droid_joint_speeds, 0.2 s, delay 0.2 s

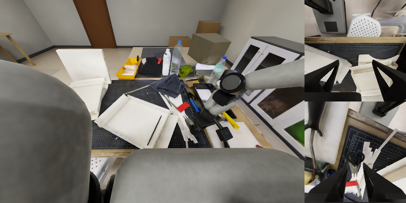R joints -101 55 -114 -113 -56 -44 -27, 305 -176 60, 0 0 -100, -36 93 0, 39. L joints -63 119 -67 -128 -89 -66 3, 226 408 155, 1 0 -100, 0 100 0, 89. Torso joints 553. Base. Camera 64 61 488, 70 0 -71, 0 -100 0

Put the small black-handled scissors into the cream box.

[0.14, -0.06, -0.03, 0.04, -0.08, 0.13, 0.00, 0.18, 0.00, 0.00, 0.00, 0.00, 0.00, 0.00, 0.00, 0.01, 0.000, 0.000, 0.000, 0.00]
